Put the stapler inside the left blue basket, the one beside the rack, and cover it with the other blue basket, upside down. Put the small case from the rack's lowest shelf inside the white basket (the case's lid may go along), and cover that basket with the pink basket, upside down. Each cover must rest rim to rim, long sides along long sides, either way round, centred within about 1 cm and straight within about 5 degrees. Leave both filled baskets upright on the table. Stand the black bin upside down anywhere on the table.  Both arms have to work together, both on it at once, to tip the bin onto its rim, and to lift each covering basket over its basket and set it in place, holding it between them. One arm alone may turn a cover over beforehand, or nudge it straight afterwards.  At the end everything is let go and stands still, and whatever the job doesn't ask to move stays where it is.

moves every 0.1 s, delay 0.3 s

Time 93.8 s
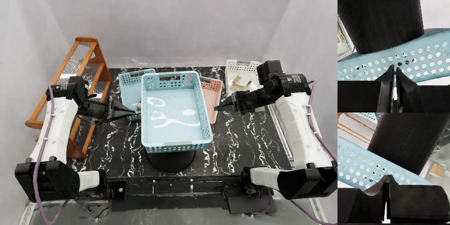C555 R542642350434573520516539409000 L470643346583554514501474597000

R489488499493500512500 L504495492492500495500
R491489499495500510500 L504496492493500495500
R492490499496499509500 L504496492494501496500
R492491499496499509500 L503497494496501497500
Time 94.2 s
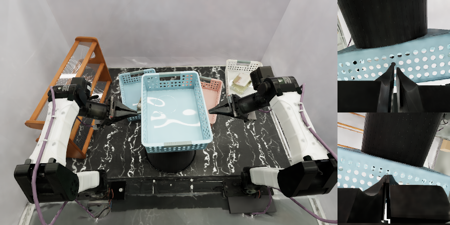C555 R537643349425566509509523403000 L471642345585552512497482598000

R493492499496499508500 L502498497
R494494499497499506500
R496496499498499504500
R498498499
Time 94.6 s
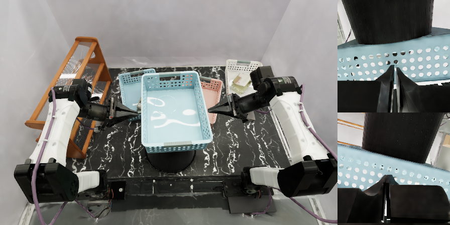C555 R536642349423563508507521403000 L472641343587549509497487599000

hold
hold
hold
hold
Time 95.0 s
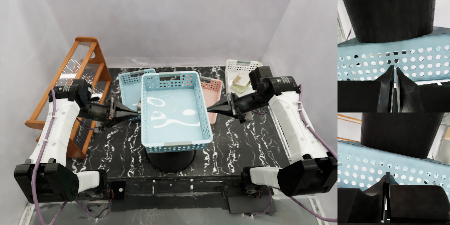C555 R535641349420559506507519402000 L472641343587549509497488599000

R496501500 L505501500
R491500499 L510501499501500500500
R486500499500501500500 L515501499
R485499499 L515499501
R486494497501500503500 L513495504503499497500
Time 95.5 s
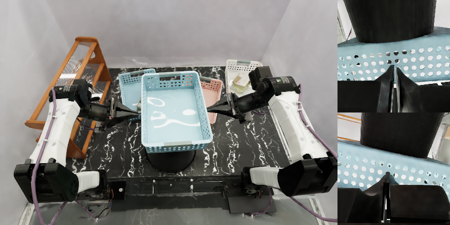C555 R534641348419559505507519402000 L473641343587549508498489599000

R487488496502498505500 L511493506503500496500
R487475498505496508500 L506480508505500494500
R485461498507493512500 L504466507508501493500
R479441507520489515500 L499448512519501493500
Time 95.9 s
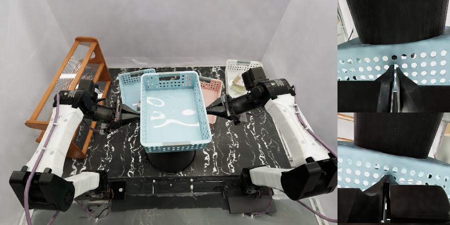C555 R530641347419558504508517402000 L478641341588548506499489599000

R472422516532484518500 L493431518530500493500
R468415521542480519500 L489427524540500495500
R467416522548478519500 L489431526546501497500
R469425520551477517500 L490440527549504500500
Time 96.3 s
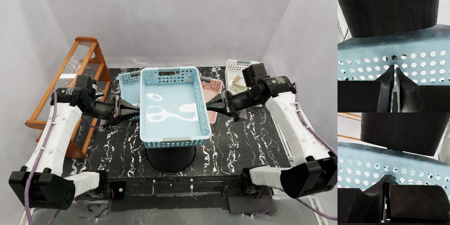C555 R529636351418557508506522403000 L477635344588547512495483598000

R470430517554477515500 L491446528552505502500
R470435513555477513500 L492452529553506505500
R470438511557478511500 L492455529554506507500
R470443508558478509500 L493459529555507510500
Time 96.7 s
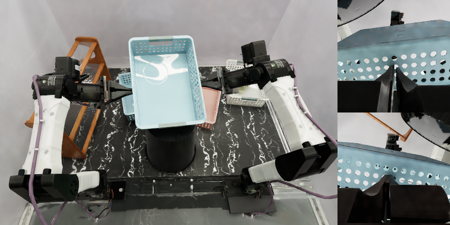C555 R523620364413546518512555417000 L471618353586541532492449586000

R469446507558478508500 L492461529556507512500
R469451506559479507500 L493465529556508514500
R468455504559479505500 L493467528556508516500
R467459502560479504500 L494471528557508518500
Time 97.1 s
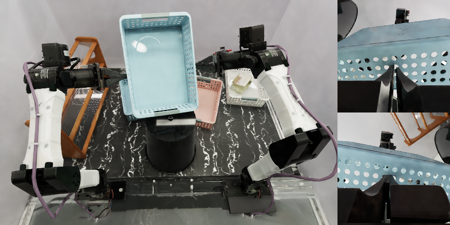C555 R518611375410534526516584448000 L467610362583533546499420560000

R466461501560480503500 L494474527557508519500
R464466501561480503500 L494479527556508521500
R463470500560480502500 L494482528556508522500
R461474499561480501500 L495487530555508524500
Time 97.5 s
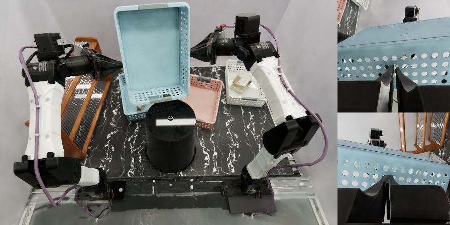C555 R514606386408522531520597489000 L463606371580526555514404524000

R460477498561480500500 L495491531555508525500
R459483497561480500500 L495497531554508526500
R457487495561480499500 L495503533553507527500
R456492494561480499500 L495511535552506529500
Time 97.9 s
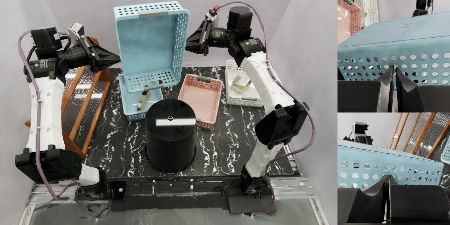C555 R509607397406512532523591533000 L459606379578519560534407485000

R455494494561480499500 L495515537551505530500
R453496493562481499500 L495519539550504531500
R452500492561481498500 L495521541550502532500
R452505492560482498500 L495523543550501533500
